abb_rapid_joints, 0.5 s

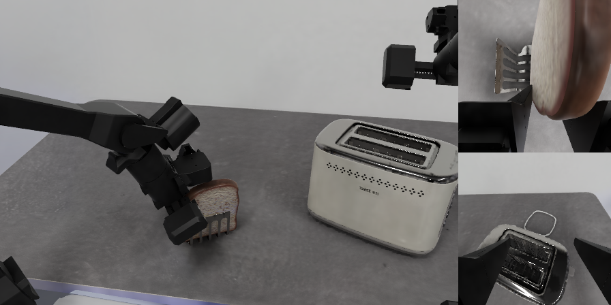R joints 0 72 81 -48 1 1, 357 -307 302, 78 -3 -63, -3 -100 0, 86. L joints -38 81 53 -36 4 20, 249 87 65, 30 -33 -90, -84 -53 -9, 28. Camera -320 -71 547, 85 13 -50, 15 -99 0
T_ROB_R: MoveAbsJ [-0.4,72.0,80.5,-47.7,1.0,0.8], vmax, fine, tool0;
T_ROB_R: g_MoveTo 86.0;
T_ROB_L: MoveAbsJ [-38.2,80.9,52.6,-35.7,4.1,19.7], vmax, fine, tool0;
T_ROB_L: g_MoveTo 27.9;

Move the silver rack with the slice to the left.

T_ROB_L: MoveAbsJ [-38.2,81.0,52.7,-35.8,4.1,19.7], vmax, fine, tool0;
T_ROB_L: g_MoveTo 7.1;
